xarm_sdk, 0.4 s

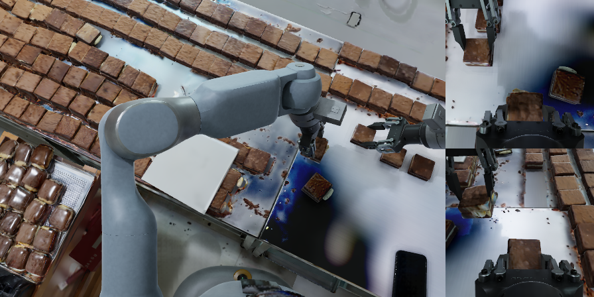R 528 -288 49, 21 58 -79, 94 -34 0, 50. L 476 -151 68, -8 -33 -94, -94 33 -3, 55. Camera 110 66 1070, 32 3 -95, 9 -100 0
right.set_servo_cartesian([528.2, -287.7, 48.9, -179.8, -38.1, 70.1])
right.set_gripper_position(409)
left.set_servo_cartesian([475.6, -151.1, 68.4, -177.9, -19.9, -109.9])
left.set_gripper_position(454)

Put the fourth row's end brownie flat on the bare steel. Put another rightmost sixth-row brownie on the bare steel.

right.set_servo_cartesian([519.0, -307.2, 15.3, -179.6, -37.8, 69.5])
right.set_gripper_position(397)
left.set_servo_cartesian([461.6, -203.5, 30.3, -177.8, -19.9, -110.4])
left.set_gripper_position(436)
